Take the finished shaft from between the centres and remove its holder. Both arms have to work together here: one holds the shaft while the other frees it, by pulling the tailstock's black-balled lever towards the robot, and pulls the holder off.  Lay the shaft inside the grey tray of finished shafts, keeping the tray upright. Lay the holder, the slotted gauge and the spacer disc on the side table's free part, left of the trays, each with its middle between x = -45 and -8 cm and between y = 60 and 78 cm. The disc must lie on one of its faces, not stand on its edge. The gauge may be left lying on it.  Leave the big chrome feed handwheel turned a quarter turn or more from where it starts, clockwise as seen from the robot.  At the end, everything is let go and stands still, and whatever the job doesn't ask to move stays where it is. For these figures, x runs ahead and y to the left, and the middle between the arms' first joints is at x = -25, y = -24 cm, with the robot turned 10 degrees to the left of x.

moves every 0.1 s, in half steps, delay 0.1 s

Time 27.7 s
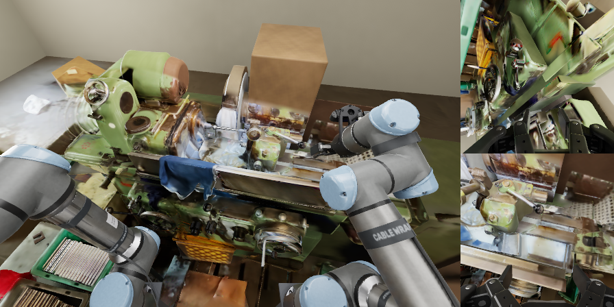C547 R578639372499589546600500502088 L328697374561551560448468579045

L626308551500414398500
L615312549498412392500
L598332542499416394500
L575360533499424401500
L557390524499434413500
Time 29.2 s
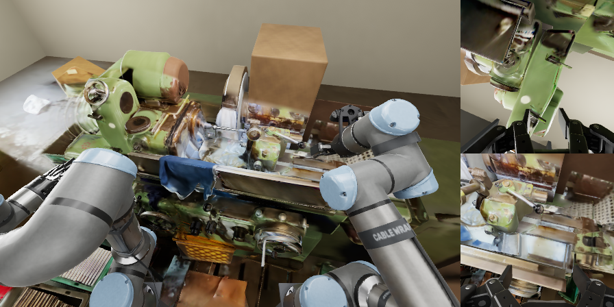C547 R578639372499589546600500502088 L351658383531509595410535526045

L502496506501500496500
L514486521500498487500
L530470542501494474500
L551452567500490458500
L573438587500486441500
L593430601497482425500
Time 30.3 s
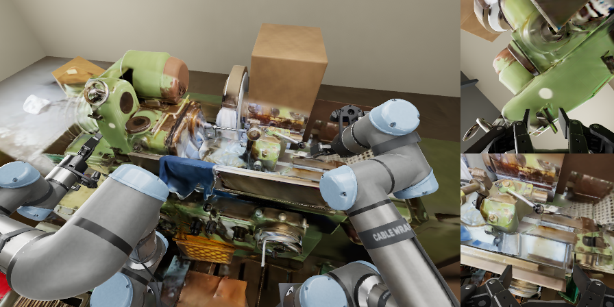C547 R578639372499589546600500502088 L372645404517498599445583511045

L633502534474472403500
L622514514473474412500
L608522500476476426500
L588524492479480440500
L566520489485484457500
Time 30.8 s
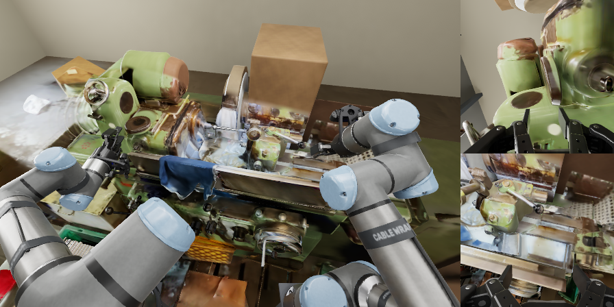C547 R578639372499589546600500502088 L391646408503506600488599495045

L543514491488490472500
L525508493494494483500
L514504497497498492500
L508502497
L504502501
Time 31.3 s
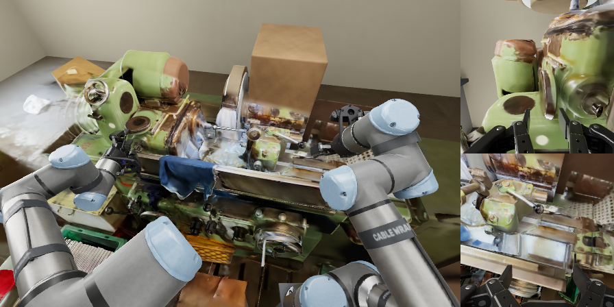C547 R578639372499589546600500502088 L396648407500510599500599490045

hold
hold
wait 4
L501506508
L502514518
L501518527
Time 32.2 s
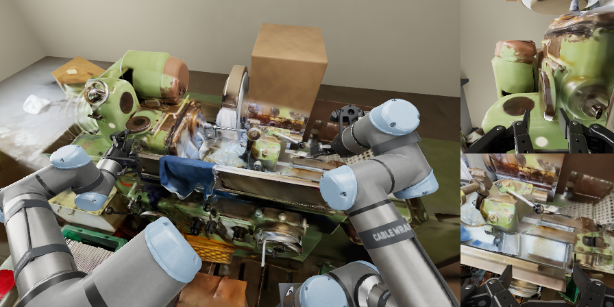C547 R578639372499589546600500502088 L396648407500510599500599490045

L502522535
L501520538
L501516540
L500510542
L499506540
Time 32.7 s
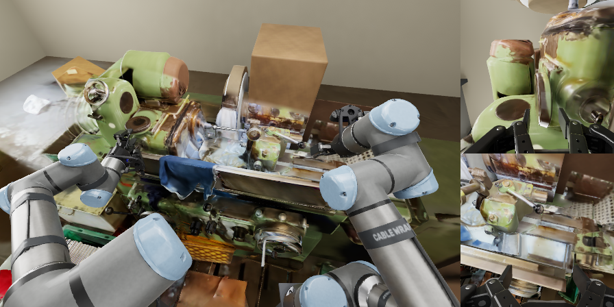C547 R578639372499589546600500502088 L396652413500510599500599490045

L501504532
L500502530
L499502528
L499500528
L499500522
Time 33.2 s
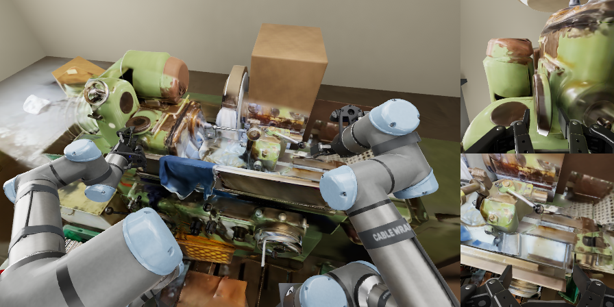C547 R578639372499589546600500502088 L397652417500510599500599490045

L498498513
L498498507500500500460
L499498504500500500460
L499496503500500500460
hold
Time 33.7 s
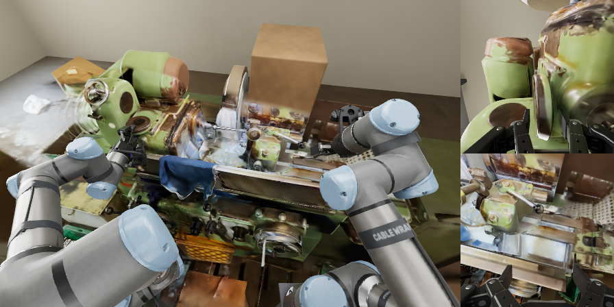C547 R578639372499589546600500502088 L396653419500510599500599490034

L500498500500500500467
L500498500500500500476
L500498500500500500476
L500498500500500500476
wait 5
L500498500
L500496500
L500494500
L499488498502500499490
L499484498504500501490
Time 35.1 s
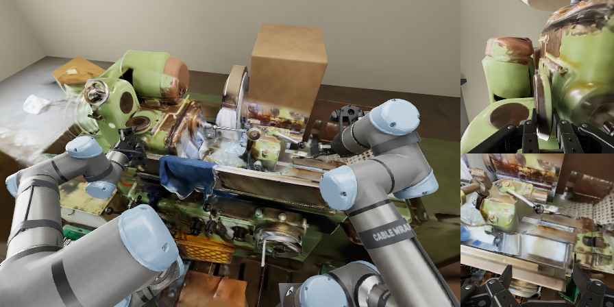C547 R578639372499589546600500502088 L396652419500510599500599490024

L501480497508500499490
L501476496511500500490
L501472496513500500490
L502472493513500500490
L502468493513500502490
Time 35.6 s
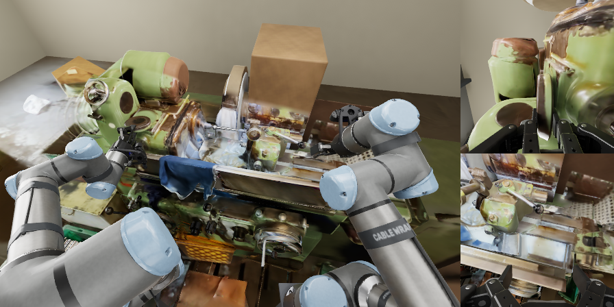C547 R578639372499589546600500502088 L397648419500506600500600494023

L502468493513500502490
L502476495511500500490
L501482496506500500490
L499490498
L499494498
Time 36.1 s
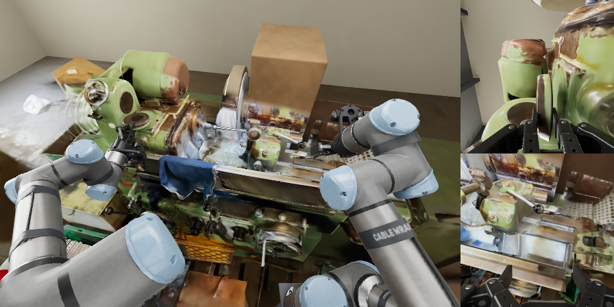C547 R578639372499589546600500502088 L397645418500501600500600499023

hold
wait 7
L502494487501494502490
L509478452500484506490
L518462400500468511490
L526454345496454514490
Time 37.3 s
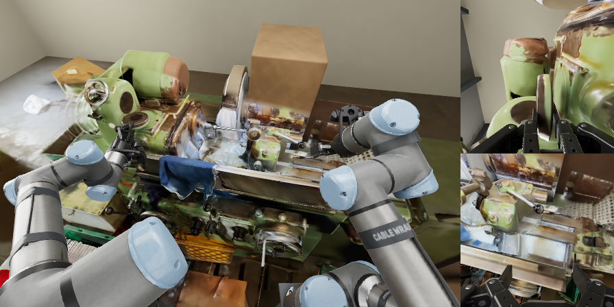C547 R578639372499589546600500502088 L397643415496500600499600500023

L527458302495444517490
L525472288493444517490
L518486316495452515490
L513496368495468510490
L507502419498480505490
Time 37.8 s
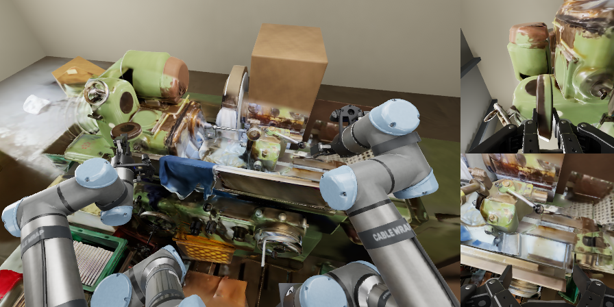C547 R578639372499589546600500502088 L401637387470501596491600496023

L504502456499490503490
L502502480
L501502491
L501502496
hold
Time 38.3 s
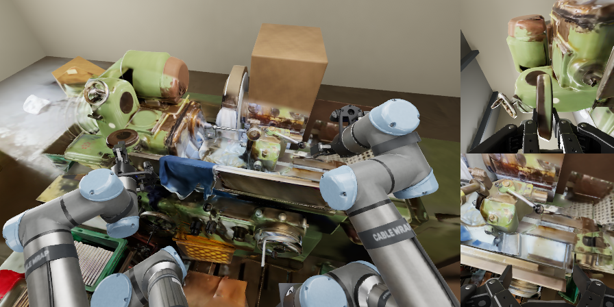C547 R578639372499589546600500502088 L401637382466501594490599495023

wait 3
L493500505499498498490
L476500511498494494490
L445502519496486489490
L409504530494478483490
L367510538494468477490
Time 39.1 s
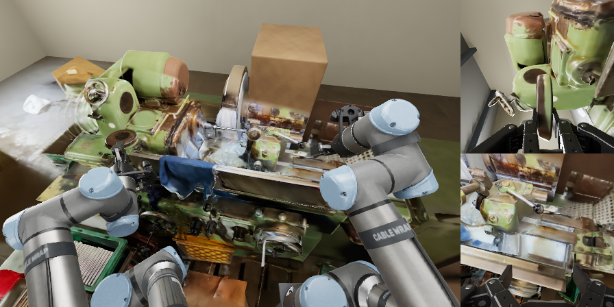C547 R578639372499589546600500502088 L398638383463503593493600494023

L326518547492458471490
L289532551492448465490
L253548551492438460490
L301542538493450468490
L279558534492444467490
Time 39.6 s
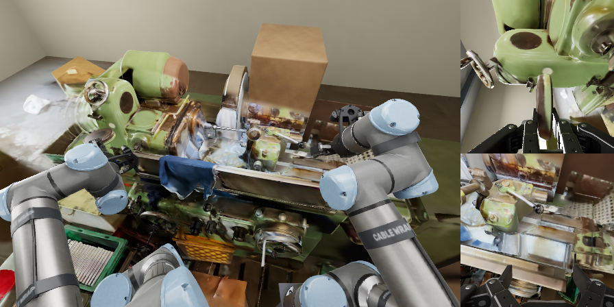C547 R578639372499589546600500502088 L369643390443515581512599490023

L256578525494436464490
L302566517494448472490
L270590509494438470490
L246618496494430470490
L294600492496442476490
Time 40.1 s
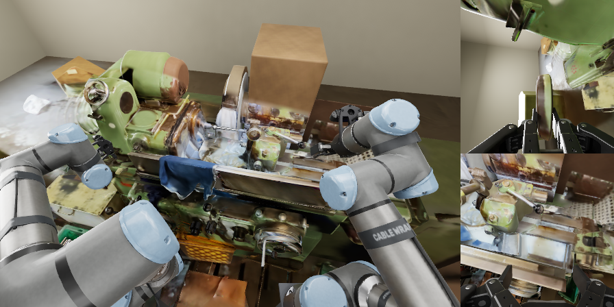C547 R578639372499589546600500502088 L337654394426529560531595493023

L267628478495432474490
L253656460493424475490
L300630462495438480490
L285662443493430481490
L344622453495448487490
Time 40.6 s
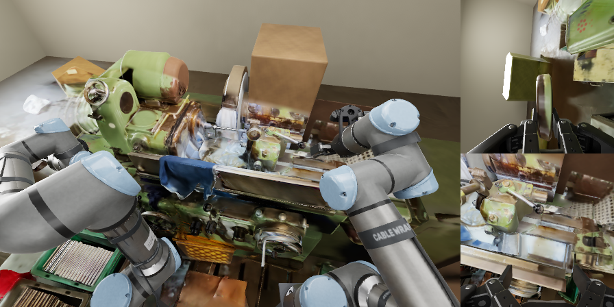C547 R578639372499589546600500502088 L303674390414541531544590503023

L325654432493438487490
L314686411492428488490
L349656422493442492490
L344686400491434493490
L350706381488430496490
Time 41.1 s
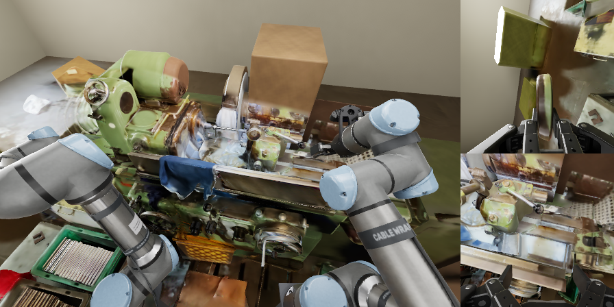C547 R578639372499589546600500502088 L277698379412547501546587515023

L384666401490444497490
L388686382487438498490
L402696371485438501490
L427656394488450502490
L435668383486448503490
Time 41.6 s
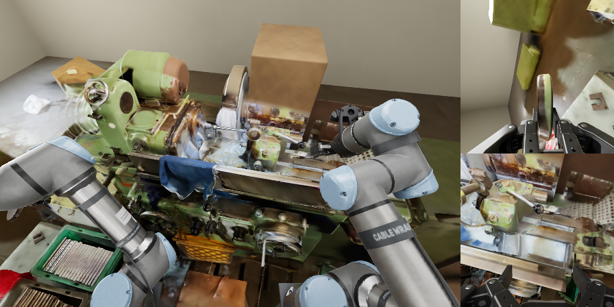C547 R578639372499589546600500502088 L259726362417547470541588523023

L448668378487450505490
L457674371485450505490
L467670372484452508490
L480652382484458508490
L489624402486466507490
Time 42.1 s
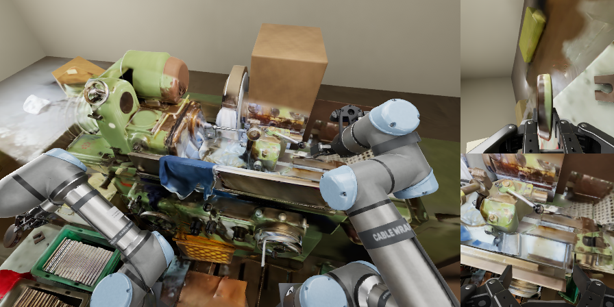C547 R578639372499589546600500502088 L252751345426542447532591526023

L496590427489474504490
L498556452492484503490
L501532472496490501490
L500516483498494501490
L501508491
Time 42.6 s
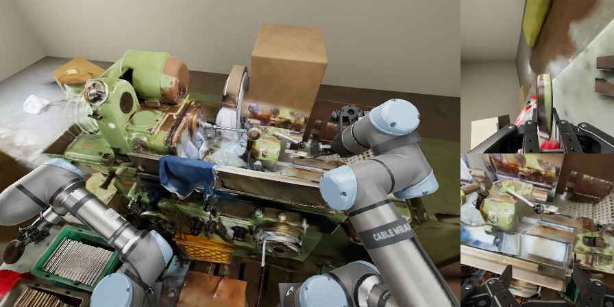C547 R578639372499589546600500502088 L251762336431538438528593526023

L500502494
L501500496
hold
hold
hold
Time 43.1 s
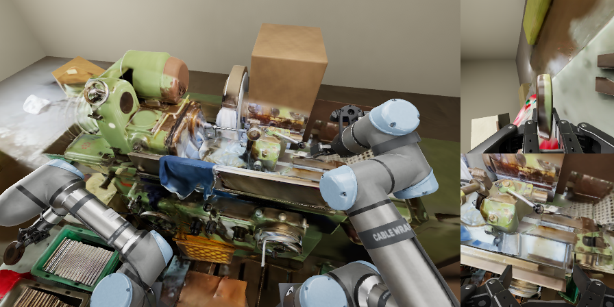C547 R578639372499589546600500502088 L251762336432538437528593526023

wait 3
L501512502
L500522500
L500532500
L501538502
L501542502
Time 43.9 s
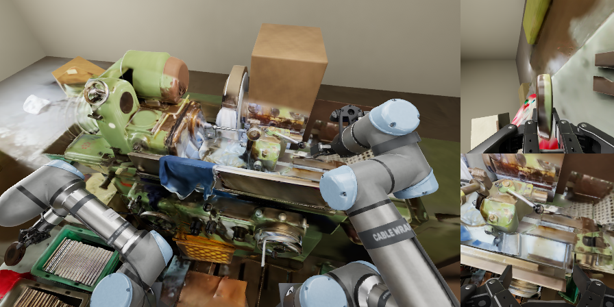C547 R578639372499589546600500502088 L252764335432538437528593526023

L501542502
L499532503
L499522503
L498514501500500500514
L498508501500500500506
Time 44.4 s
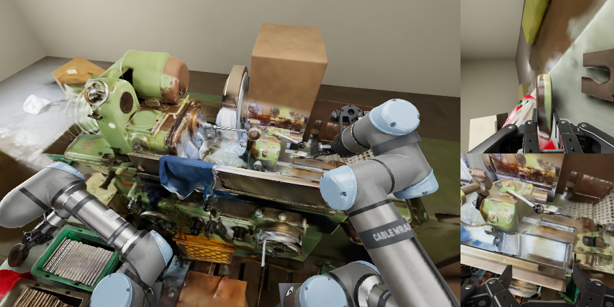C547 R578639372499589546600500502088 L252769335432538437528593525023

L495506498503500497518
L494506494504500494518
L490508491509500490530
L487510488512500487520
L485512486517500481527
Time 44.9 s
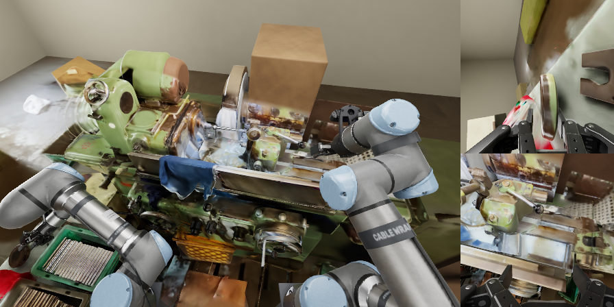C547 R578639372499589546600500502088 L251771335433541438530591527041

L482512485521500480522
L491512493524500477519
L498512501525500474514
L507510508526500472512
L513508512528500471508
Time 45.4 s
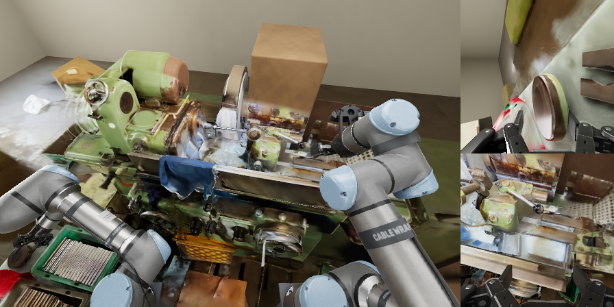C547 R578639372499589546600500502088 L249773333439555443540584537065

L519506519526500472505
L525502523523500475500
L529496528519500481500
L532492531514500486500
L528492526509500490500
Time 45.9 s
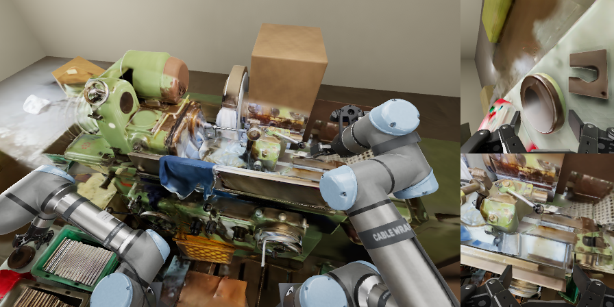C547 R578639372499589546600500502088 L252774336447568450550573546071

L524482526506502494500
L523474522
L519466519
L519458517
L519456517
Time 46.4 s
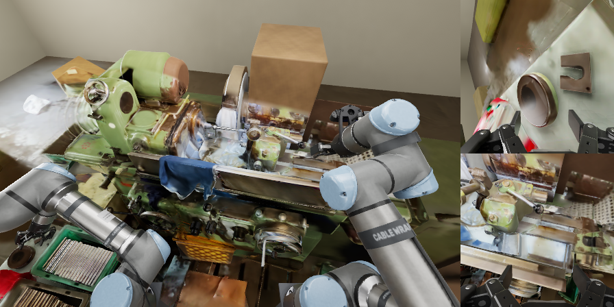C547 R578639372499589546600500502088 L255771339448571452552571548071

L519454517
L515462514
L512462511500500500460
L512462509500500500460
L511460507500500500460
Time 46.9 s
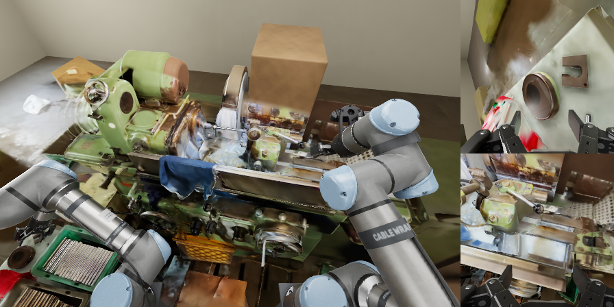C547 R578639372499589546600500502088 L257765341448571452552571548071

L511458507
L509458507500500500462
L509458507502500499477
L508468506502500499491
L506476504502500499491
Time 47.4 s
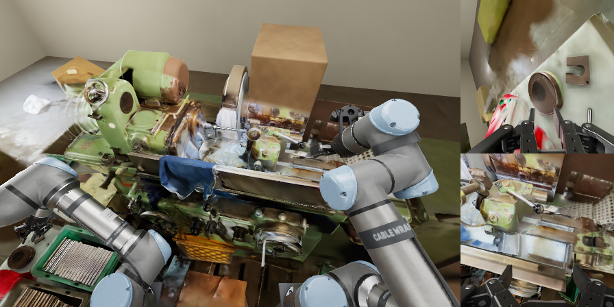C547 R578639372499589546600500502088 L258759342448570452552571548025

L506486504
L505492502
L505496502
L503498503
L503498503
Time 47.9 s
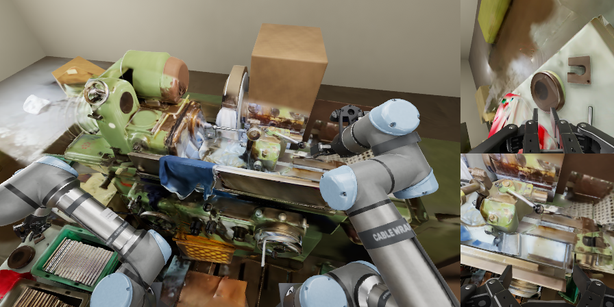C547 R578639372499589546600500502088 L259757342448571452552571548021

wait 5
L501494504
L507474519506500504500
L515442543513500508500
L530402574524498513500
L551362603534498518500
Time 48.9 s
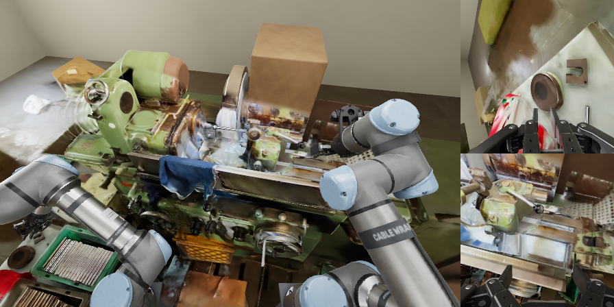C547 R578639372499589546600500502088 L260753346447571455551570550021

L576322630545496520500
L606284649557496522500
L591324619546496518500
L619302626553496517500
L650280630561496517500
